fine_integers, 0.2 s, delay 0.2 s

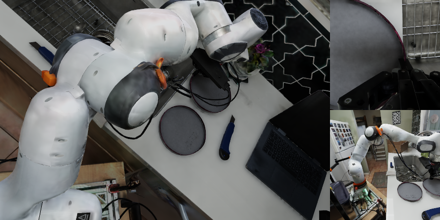R 527 422 39, -2 1 -100, -65 76 2, 3. Camera 1 0 856, 40 29 -87, 92 -12 38
52674,42185,3880,10908,-29328,-247,281

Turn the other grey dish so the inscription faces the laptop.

53766,43100,2656,9894,-29793,75,0
